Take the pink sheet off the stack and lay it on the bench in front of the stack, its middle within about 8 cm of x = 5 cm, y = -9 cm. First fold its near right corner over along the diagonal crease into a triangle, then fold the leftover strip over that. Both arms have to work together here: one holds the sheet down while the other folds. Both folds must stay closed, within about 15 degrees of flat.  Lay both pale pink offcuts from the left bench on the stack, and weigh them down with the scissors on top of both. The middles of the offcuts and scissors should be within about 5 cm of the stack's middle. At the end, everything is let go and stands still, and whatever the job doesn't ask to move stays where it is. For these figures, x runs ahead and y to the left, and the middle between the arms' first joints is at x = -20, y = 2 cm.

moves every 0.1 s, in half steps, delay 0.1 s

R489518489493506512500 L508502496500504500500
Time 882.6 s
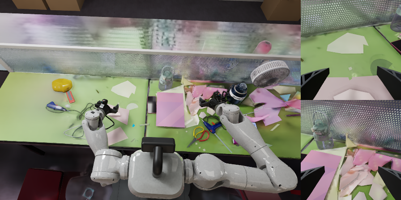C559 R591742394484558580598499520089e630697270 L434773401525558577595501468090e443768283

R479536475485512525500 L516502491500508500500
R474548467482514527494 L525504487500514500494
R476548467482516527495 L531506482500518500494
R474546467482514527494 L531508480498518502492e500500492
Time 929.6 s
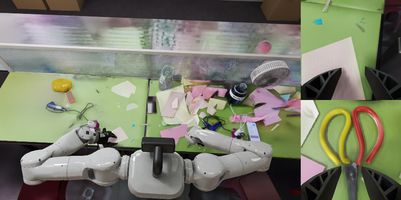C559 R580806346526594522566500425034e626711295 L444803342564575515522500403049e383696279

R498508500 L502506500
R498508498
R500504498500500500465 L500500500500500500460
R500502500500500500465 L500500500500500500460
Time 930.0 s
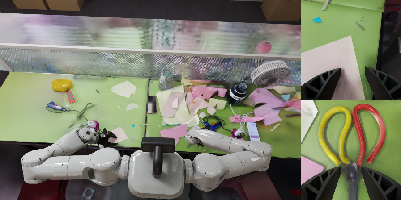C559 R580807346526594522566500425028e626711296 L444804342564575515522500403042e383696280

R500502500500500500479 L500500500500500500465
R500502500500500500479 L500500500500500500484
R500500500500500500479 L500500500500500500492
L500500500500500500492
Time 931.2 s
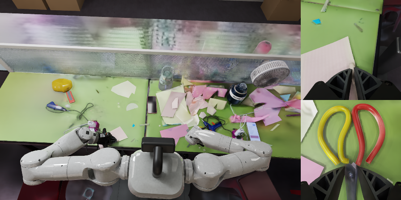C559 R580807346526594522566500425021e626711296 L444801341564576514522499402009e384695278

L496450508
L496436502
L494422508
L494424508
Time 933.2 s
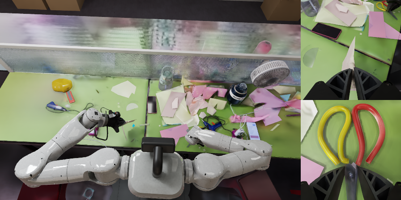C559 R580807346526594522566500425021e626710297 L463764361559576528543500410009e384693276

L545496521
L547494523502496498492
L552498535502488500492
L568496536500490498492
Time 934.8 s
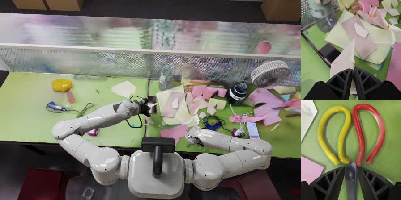C559 R580807346526594522566500425021e626709297 L501764387547576545568500427009e399712322

L547494523
R502490500 L545496523500494500492
R502478500 L552498535500488500492
R500472502 L568496536500488498492e567500556
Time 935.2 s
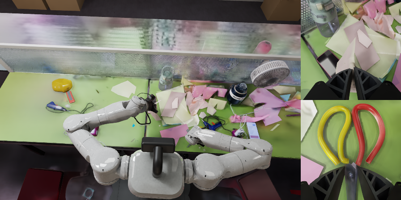C559 R580806345526594522566499425021e626709297 L511764394544576548574500433009e408715332

R498480504 L543498524500492500492e542490536
R498480506 L543496524502494500492
R498476506 L552498535500488500492
R496472508502498500490 L566498536500488500492
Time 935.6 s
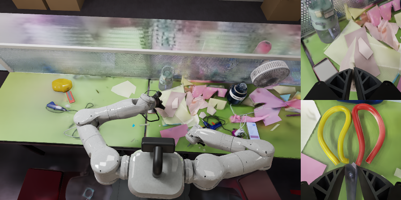C559 R580802345526594522566499425021e626707296 L520764400540576552579500439009e419716340

R496480506 L545496523500494500492
R495480512502496500490 L543506522500496500492
R493476518502494500490 L550516533500492500492
R491476519 L552516525500492500492
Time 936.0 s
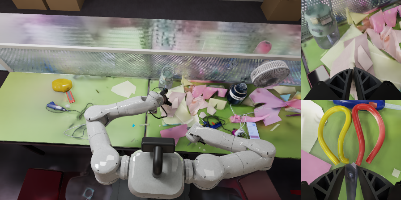C559 R579798347526594523568499427021e627706296 L530764407536576555583500444009e431717345

R487476523502494502490 L547530517
R484472529500490502490 L545548517
R489478525502492500490e495480520 L533542510
R492478527502494500490e495480520 L531542510
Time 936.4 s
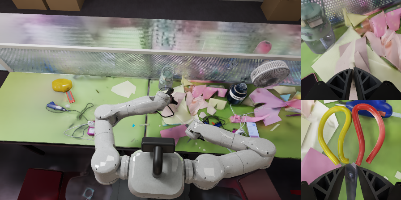C559 R577793351523594524572500430021e626705298 L539771411534575556585501447009e442720348

R490476527500492500490 L539550516
R492478527502494500490 L533542508e536524496
R491478525502492500490 L533542508e538526494
R490476529500490500490 L539550514
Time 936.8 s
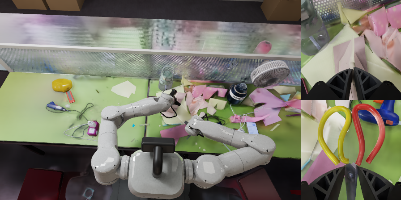C559 R575790355522594525576500435021e625703301 L545779414534575556585501447009e449723347

R492478527502494500490 L533542508
R491480525502494498490 L531540508
R491480523502492498490e493478520 L533542514
R490478527502494500490e493474518 L531542510
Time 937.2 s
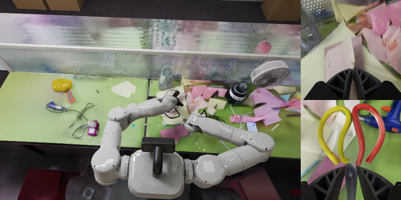C559 R573786360521594526579500439021e624702303 L551788418535575556585501447009e457726347

R497486514 L520522503
R500494508 L514518503
R502498502 L516520505
L516520505
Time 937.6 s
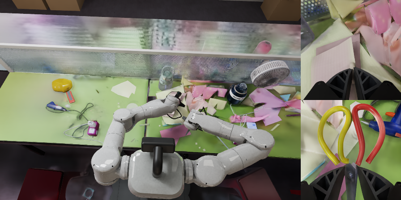C559 R572784362520594527581500441021e623699306 L555793419534576556585501447009e464727346

L516516503
Re498482504 L512512503
Re498482504 L510510501
L508510502
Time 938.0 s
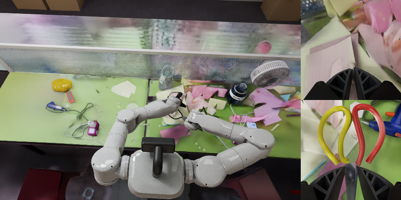C559 R572784362520594527581500441021e623698306 L558797420534576556585501447009e468727345

L508510502
L508510502
L508508502
L506504500
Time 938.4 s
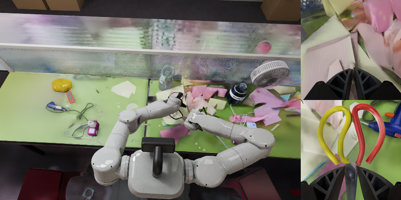C559 R572784362521594527581500441021e623697306 L559798421534576556585501447009e470728344

Re498488502 L504500498
Re498488502
hold
hold
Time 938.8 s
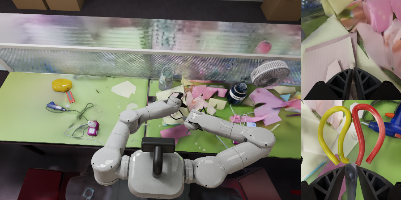C559 R572784362520594527581500441021e623696306 L559799421534576556585501447009e471728344

hold
hold
hold
hold
hold
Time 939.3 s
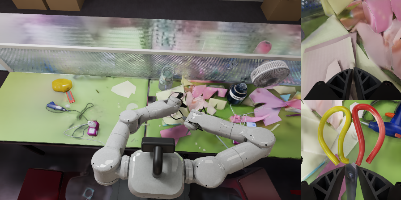C559 R572784362520594527581500441021e623696306 L559799421534576556585501447009e471728344

L500500500500500500533
L500500500500500500533
L500500500500500500524
L500500500500500500505
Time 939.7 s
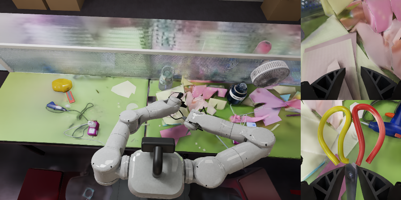C559 R572784362520594527581500441021e623696307 L560799421535576556585501447038e471728344

hold
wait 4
L498480498
L498460496
L484442495
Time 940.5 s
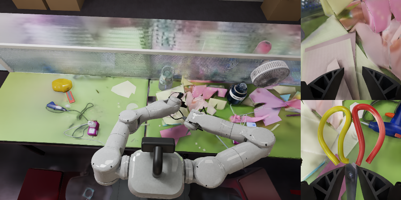C559 R572784362520594527581500441021e623696307 L560797420534576555584501446040e470727345

L471434492
L478456497
L464474496
Re496484504 L441482485
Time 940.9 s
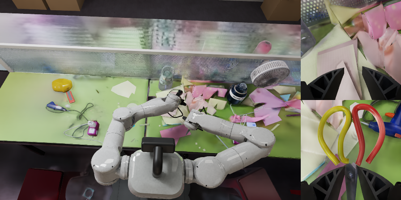C559 R572784362520594527581500441021e623695307 L555787418535576555584500446040e461725347

Re496482504 L429482488e423518492
R495500514500496500490 L429486486500500500505e427522486
R486504529500494500490 L429488484500498498505
R482504535500494500490 L425488484
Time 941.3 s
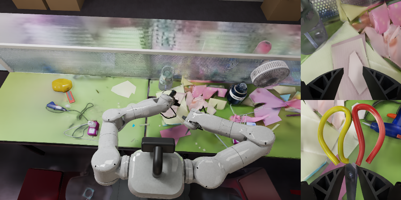C559 R571784364520594528581500442021e622694308 L543783415535575556584500446043e448727345

R489502521 L451492491
R486504529500494500490 L453492491
R477508545500490500490 L441488483
R471506556502490500490 L425486486
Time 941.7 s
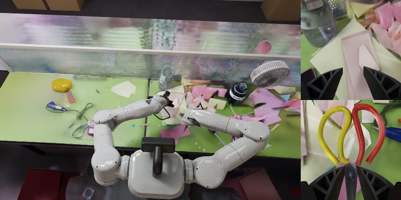C559 R568785370518594528584500446021e619693314 L532780412535575556584500446045e436728343

R482502535 L450492493
R482504535500494500490 L451492491
R477506545498490500490 L441488483
R473506556500490498490 L427486484
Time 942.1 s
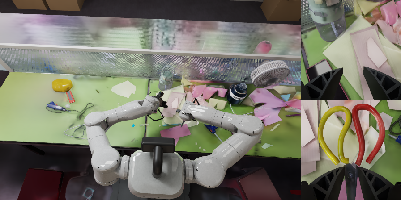C559 R563786379516594529587500451021e614693321 L521778409535575556585500447045e426726340

R484502537502494498490 L453492491
R482504535500494500490 L453492489498500500506
R479506547500490500490 L441488483498502500506
R473504558502490500490 L423484486
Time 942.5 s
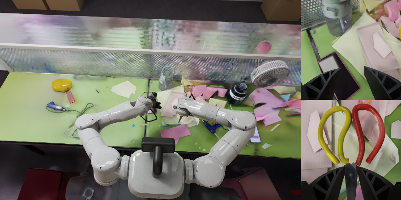C559 R558787388515594530590500456021e608694327 L510776406536576555584500446048e416724335

R484502537 L452490493
R484502537500494498490e479512519 L453490491
R479504547500490498490e471516524 L443486483
R471504558502490500490 L423484486
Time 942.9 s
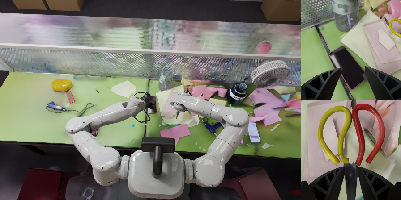C559 R554788396513594531592500462021e603696332 L500773403536576555584499446050e407720329

R484502539502494500490 L450492493
R488506533502496500490 L449492491
R486510537500494500490 L441486483
R482512539500494498490 L429486486
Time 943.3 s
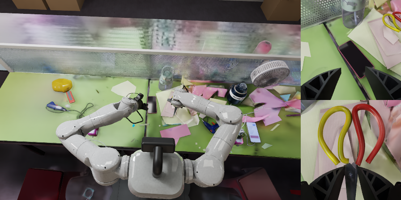C559 R549790404511594532594500466021e597698336 L489771400536576555584499446050e399716321

R490506529 L451490491
R491516523502496500490 L478496497
R493524522 L494500500
R495528518
